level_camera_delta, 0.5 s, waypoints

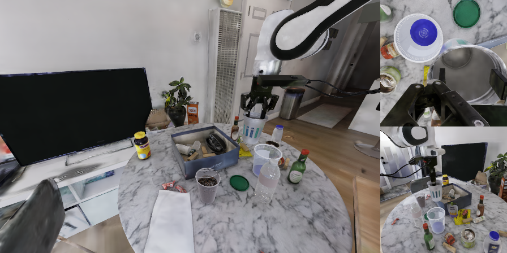R 268 227 529, -3 100 0, -100 -3 -2, 61. Camera 530, -1 44 90, 100 3 0

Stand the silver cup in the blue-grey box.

R504487505500500497501
